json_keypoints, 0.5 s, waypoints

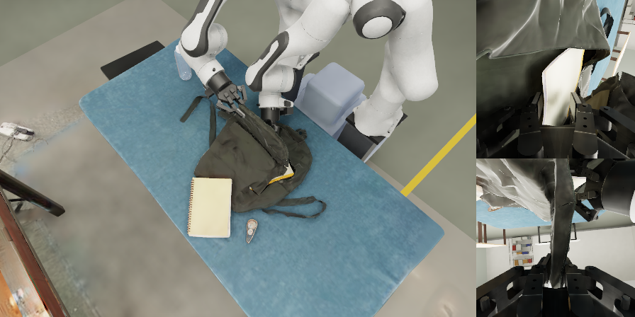R 468 -46 211, 0 95 -33, -100 3 9, 10. L 420 67 43, 56 65 -52, 15 54 83, 36. Camera 907 426 1093, -30 -35 -89, -75 66 0
{"right": {"points": [468.8, -159.4, 249.6, 483.1, -46.3, 209.2, 453.3, -45.5, 211.9]}, "left": {"points": [353.0, -11.3, 105.1, 423.8, 81.8, 66.2, 415.6, 51.9, 19.8]}}

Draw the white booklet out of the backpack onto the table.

{"right": {"points": [468.7, -159.6, 249.7, 478.1, -46.3, 209.9, 458.2, -45.8, 211.7]}, "left": {"points": [354.2, -13.4, 104.8, 423.8, 76.5, 62.3, 418.6, 58.6, 31.3]}}
